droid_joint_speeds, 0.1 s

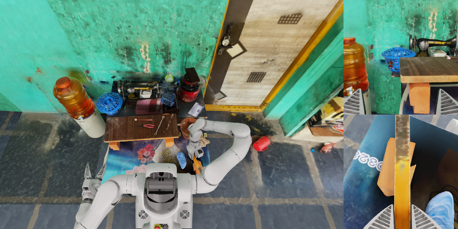R joints 49 -53 -130 -114 -31 51 53, 289 -231 88, -21 -8 -98, -41 91 1, 24. L joints 139 31 -18 -106 -44 -53 -9, 203 467 197, 98 3 -21, 3 -100 0, 108. Camera -163 -19 1507, 51 -3 -86, -1 -100 3

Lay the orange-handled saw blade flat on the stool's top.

[0.56, 0.05, -0.02, -0.14, 0.74, 0.13, 0.37, 1.00, 0.00, 0.00, 0.00, 0.00, 0.00, 0.00, 0.00, 0.08]
